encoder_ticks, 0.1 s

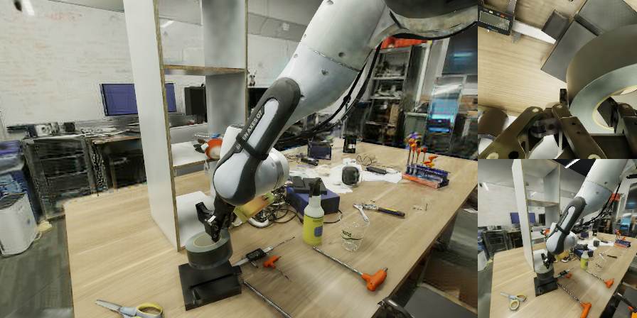R joints 7 25 6 -127 1 166 -7, 599 137 133, 23 8 -97, -30 95 0, 31. Camera 78 430 551, 78 -55 -29, -57 -82 -1
2128,2330,2111,604,2064,3942,1968,31

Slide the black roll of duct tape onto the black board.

2133,2396,2112,635,2061,4006,1962,0
